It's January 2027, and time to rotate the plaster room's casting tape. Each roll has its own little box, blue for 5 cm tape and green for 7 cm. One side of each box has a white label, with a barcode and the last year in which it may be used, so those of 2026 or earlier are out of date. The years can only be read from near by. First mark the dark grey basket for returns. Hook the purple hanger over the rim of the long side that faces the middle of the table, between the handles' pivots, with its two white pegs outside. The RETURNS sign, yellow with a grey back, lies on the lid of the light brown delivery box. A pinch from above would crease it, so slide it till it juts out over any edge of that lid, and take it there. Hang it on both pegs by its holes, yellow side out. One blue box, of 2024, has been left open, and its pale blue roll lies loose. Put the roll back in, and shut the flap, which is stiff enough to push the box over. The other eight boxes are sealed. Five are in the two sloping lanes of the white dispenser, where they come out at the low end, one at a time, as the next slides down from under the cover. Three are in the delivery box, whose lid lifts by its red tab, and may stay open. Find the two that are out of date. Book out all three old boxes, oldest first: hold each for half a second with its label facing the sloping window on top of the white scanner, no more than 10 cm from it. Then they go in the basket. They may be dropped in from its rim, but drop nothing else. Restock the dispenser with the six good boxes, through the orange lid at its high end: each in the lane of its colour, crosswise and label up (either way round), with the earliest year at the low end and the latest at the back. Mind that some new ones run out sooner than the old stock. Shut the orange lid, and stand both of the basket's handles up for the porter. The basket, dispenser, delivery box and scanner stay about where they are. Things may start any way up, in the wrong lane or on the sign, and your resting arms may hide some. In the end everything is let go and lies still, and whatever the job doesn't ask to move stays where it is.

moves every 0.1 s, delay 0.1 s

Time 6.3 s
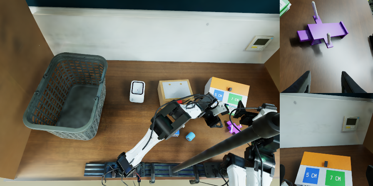C558 R632660337521505598597491479100 L624718335581554478501460408038

R501495503 L514500498500506499500
R500498503 L512500499500505499500
R500502503 L509501500500504500500
R501503503 L509501499500504500500
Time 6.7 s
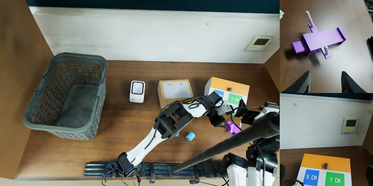C558 R632657337521505598597491479100 L630717335580553473496460408038

R501503503 L508501499500504500500
R501503503 L508501499500504500500
R500502502 L508501499500504500500
L506501499
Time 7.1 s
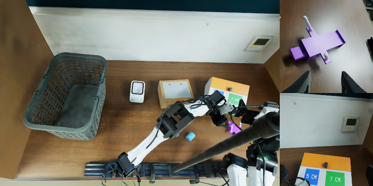C558 R633658338521507597597491479100 L633717336579554470493460408038

L503501498
L500502498
L499502499
L499503499
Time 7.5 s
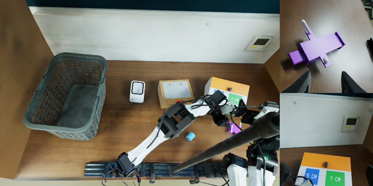C558 R633658338521507597597491479100 L634717335579553469491461408038

L499503499
L499502499
hold
hold
hold
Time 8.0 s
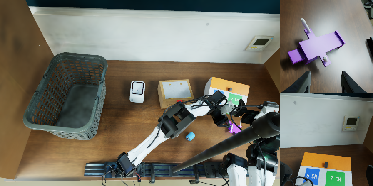C558 R632658338521507597597491480100 L634717335578553469490461409038

L505505498
L510509495
L515513493499499500500
L517513492
L517510495499497500500
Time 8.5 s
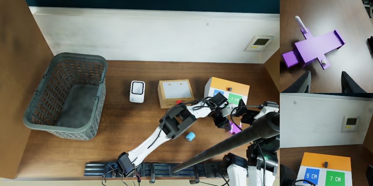C558 R632658338521507597597491479100 L637721333578553467488460409038

L516508498500496500500
L517507500500496500500
L517508501501496501500
L512506502500496501500
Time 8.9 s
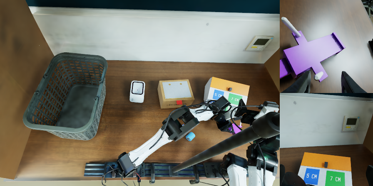C558 R632658338521507597597491479100 L641724330578552466487460409038

L506503504500496501500
L502501506500495501492
L502499507501495501492
L502499507501496501484
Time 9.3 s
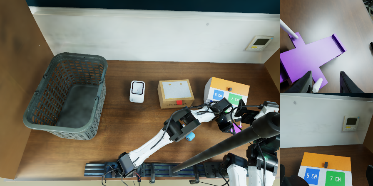C558 R632658338521507597597491479100 L644726329578552466488459409033

L501499506501496501484
L501499505501497500485
L501499504500498500488
L500499502500499500491
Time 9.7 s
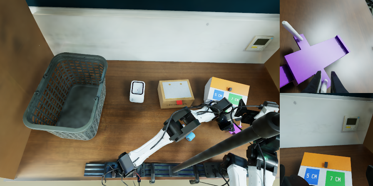C558 R632658338521507597597491479100 L644726330579553468490460409009

L500500501500499500494
L500500501500500500495
L499500501500500500495
L492493505
L485487509500499500495
L477479510
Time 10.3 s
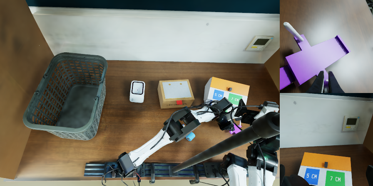C558 R632658338521507597597491479100 L644725330579553469491460409006

L470471511
L470465513
L472459512502501497495
L482462506503503496495
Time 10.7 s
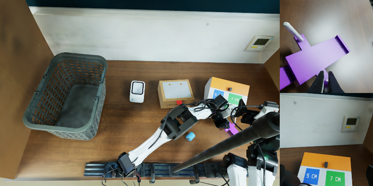C558 R632658338521507597597491479100 L637724334577556470496458409006

L490468501502504495495
L495476497502504495495
L495480497501504496495
L495481497501503496495
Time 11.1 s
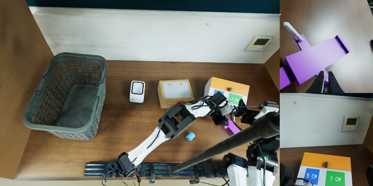C558 R632658338521507597597491479100 L634720335578556471496459409006

L495480497501503496495
L496481498501503497495
L498485500501502497495
L499492501
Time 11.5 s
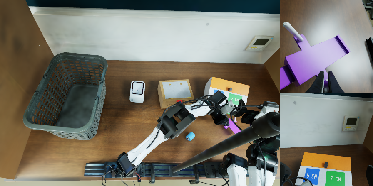C558 R632658338521507597597491479100 L634716334578554470492460409006

hold
hold
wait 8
L492499502500498503495
L483497504500497505495
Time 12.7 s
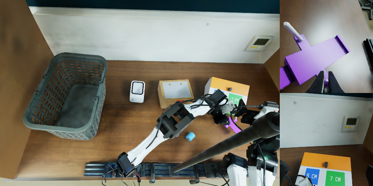C558 R632658338521507597597491479100 L633714335579553469491460409006

L471492507502495508495
L464484512505493509495
L470483512507494507495
L469483512508494507495
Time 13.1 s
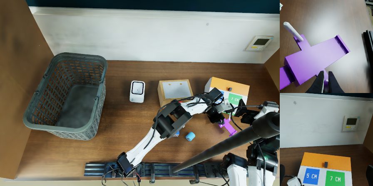C558 R632658338521507597597491479100 L624712336575560471499458409006

L464489510507493509495
L459492510507493511495
L470493511507494508495
L470491511508494508495
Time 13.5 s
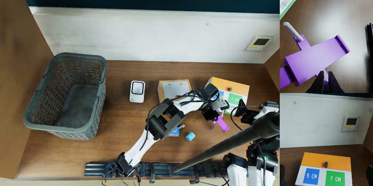C558 R632658338521507597597491479100 L614708338571567478506462408006

L465492509507494510495
L458491509507494512495
L469492511508495508495
L469491511509495508495
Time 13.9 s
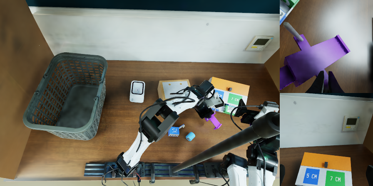C558 R632658338521507597597491479100 L602702340566574486515469406006

L464493509508494510495
L457492509508494512495
L468492511508495509495
L468492511509495509495
